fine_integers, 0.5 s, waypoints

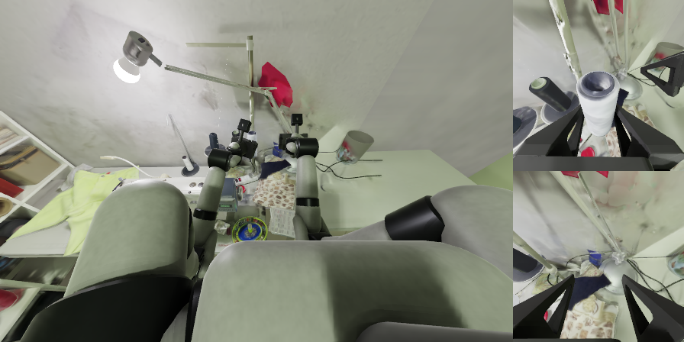R 637 -92 313, 88 2 -47, 2 -100 -1, 75. L 606 85 313, 82 -44 -37, -47 -88 0, 45. Base. Camera 64 62 695, 70 0 -72, 0 -100 0
63700,-9201,31306,-26751,-154,-16155,7508,60559,8450,31287,23259,-5823,15768,4451,0,0,0

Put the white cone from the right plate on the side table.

61519,-23204,30286,-27361,1830,-16400,7518,56038,-8889,23946,21732,-7948,14870,0,1,-3,2
